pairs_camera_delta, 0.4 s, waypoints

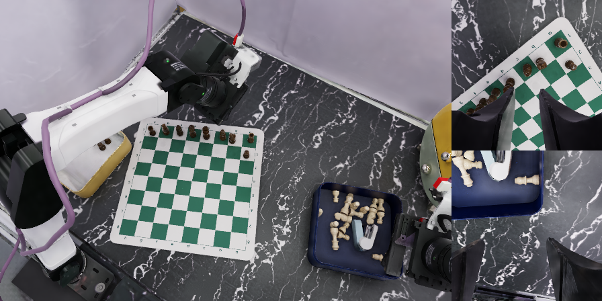R 326 202 575, 9 9 99, 97 23 -11, 69. L -7 -90 729, 40 -2 91, 71 64 -30, 27. Camera 768, -1 -40 -92

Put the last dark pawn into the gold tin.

R: position x=+0 y=+0 z=+0 rotation rx=-0.1 ry=+0.0 rz=+0.0 grip=+1 | L: position x=+63 y=+70 z=+25 rotation rx=+1.1 ry=-0.6 rz=+1.0 grip=+1
